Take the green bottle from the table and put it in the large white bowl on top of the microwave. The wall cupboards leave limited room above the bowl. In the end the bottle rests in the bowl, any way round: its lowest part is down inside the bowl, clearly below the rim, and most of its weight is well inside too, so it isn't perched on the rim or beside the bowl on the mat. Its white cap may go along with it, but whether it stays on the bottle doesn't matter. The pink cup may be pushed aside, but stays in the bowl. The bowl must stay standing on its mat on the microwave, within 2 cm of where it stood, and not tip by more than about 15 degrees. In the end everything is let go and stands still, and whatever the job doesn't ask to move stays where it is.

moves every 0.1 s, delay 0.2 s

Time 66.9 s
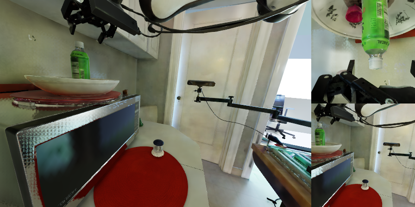C512 R433468357433557548442500418088e593425331

hold
hold
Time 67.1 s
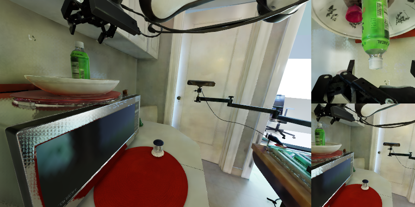C512 R433468357433557548442500418088e593425331

hold
hold
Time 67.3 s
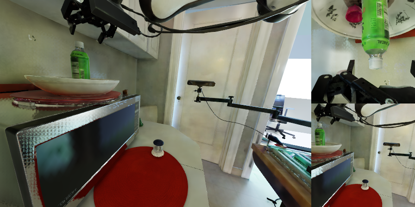C512 R433467357433557548442500418088e593425331

hold
hold
